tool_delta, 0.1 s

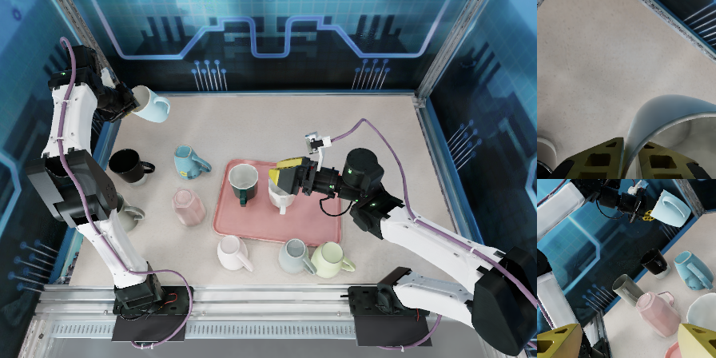R 17 576 356, -95 6 32, 28 66 70, 61. L -394 640 605, 9 84 53, 82 -36 44, 8. Camera 850, -1 87 50, 100 1 0

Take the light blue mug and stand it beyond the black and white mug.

R496505494492509472499 L518460509524495507492
